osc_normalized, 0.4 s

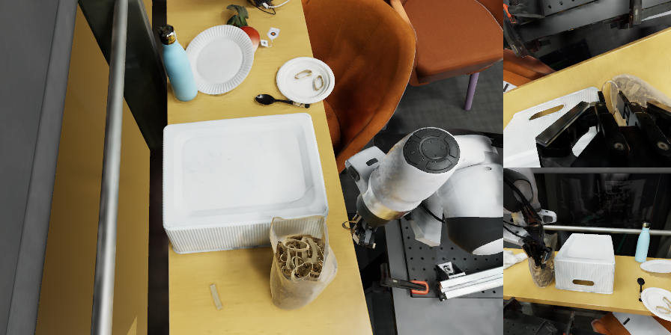R 441 52 164, 6 -1 -100, 20 98 0, 23. Camera 640 332 985, 4 -44 -90, -100 -6 -1

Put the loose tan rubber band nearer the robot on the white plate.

[0.191, -0.409, 0.342, 0.000, 0.002, 0.003, 1.00]
